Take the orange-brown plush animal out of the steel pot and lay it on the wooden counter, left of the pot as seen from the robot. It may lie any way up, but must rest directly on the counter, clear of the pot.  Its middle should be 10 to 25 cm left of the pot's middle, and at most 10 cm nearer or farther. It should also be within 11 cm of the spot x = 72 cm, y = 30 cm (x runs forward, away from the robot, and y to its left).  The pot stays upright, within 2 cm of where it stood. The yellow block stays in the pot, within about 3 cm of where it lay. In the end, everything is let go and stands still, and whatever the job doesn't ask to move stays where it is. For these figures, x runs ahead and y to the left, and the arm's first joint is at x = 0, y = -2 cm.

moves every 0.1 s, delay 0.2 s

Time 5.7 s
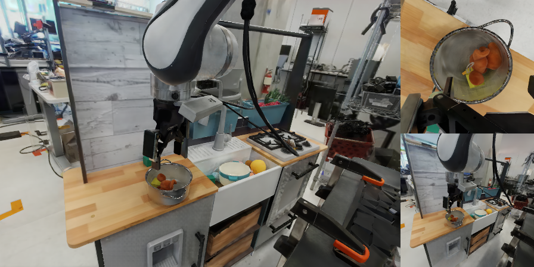C523 R485574358500600500454500411088e565438307

hold
hold
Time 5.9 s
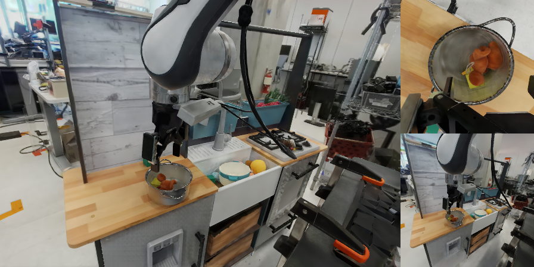C523 R485574358500600500455500411088e565439307

hold
R501503501500500500460
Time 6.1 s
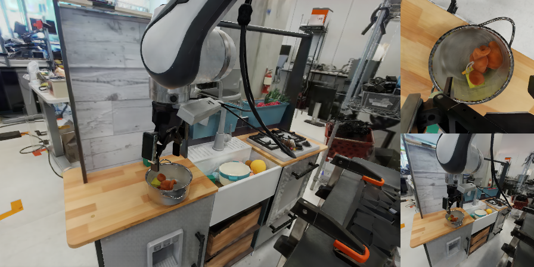C523 R484574358500600500455500411088e565439307

R501506502500500500460
R501510504500500500460
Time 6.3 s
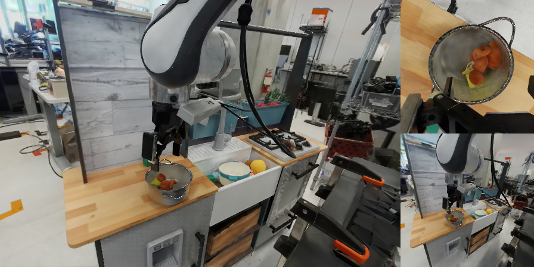C523 R484574358500600500455500411088e565439307

R500513505500500501469
R499515503500500501479
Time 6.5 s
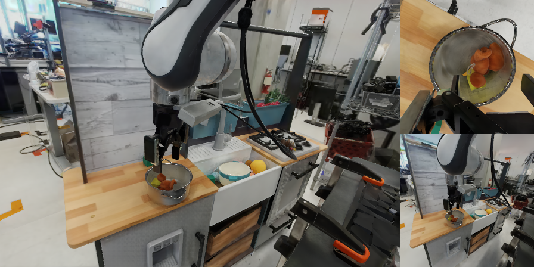C523 R485576359501600500454500411070e565440308

R499517502500500501489
R498518500
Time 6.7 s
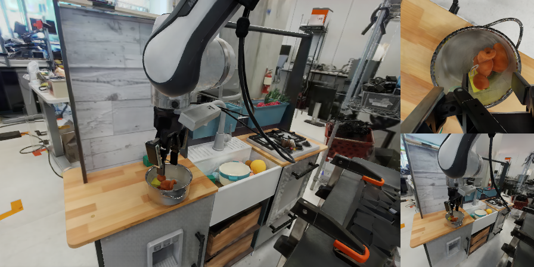C523 R485578360500600500454500411050e564442308

R498518501
R498516501
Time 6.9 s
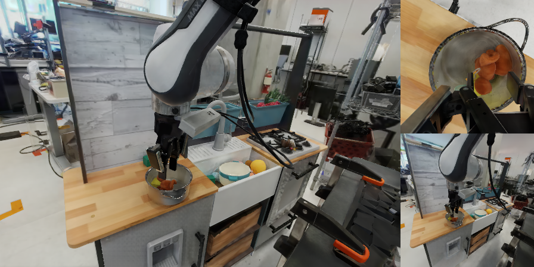C523 R486582360500600500454500411044e564444309

R498508501
R498506500
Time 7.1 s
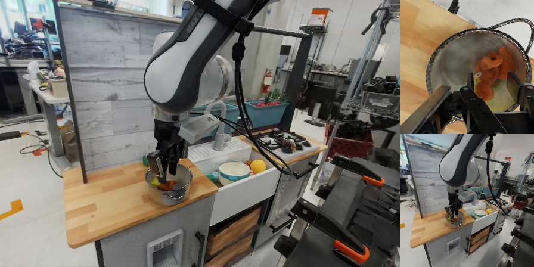C523 R486586360500600500454500411044e563447309

R499506499
R499509499
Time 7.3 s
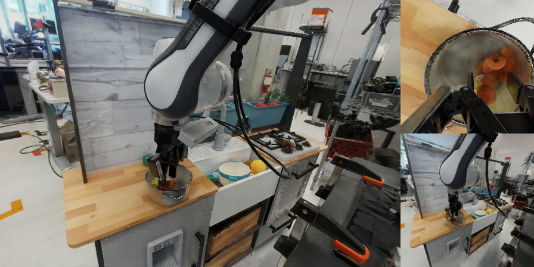C523 R485587360500600500454500411044e563449310

R499508501
R498506501
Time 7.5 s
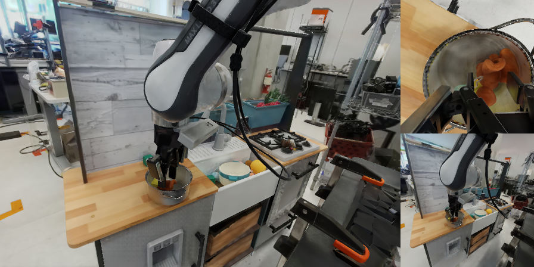C523 R485589360500600500454500411044e562450310

R499506500
R499506500500499500460
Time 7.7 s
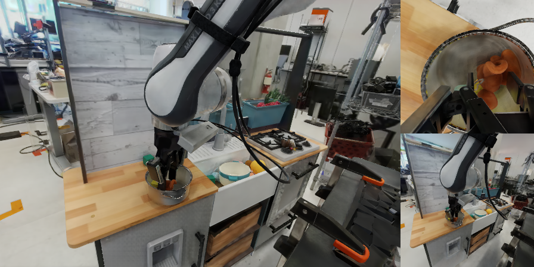C523 R485590360500600500454500411044e562451310

R498504500500499500460
R498502500500500500460
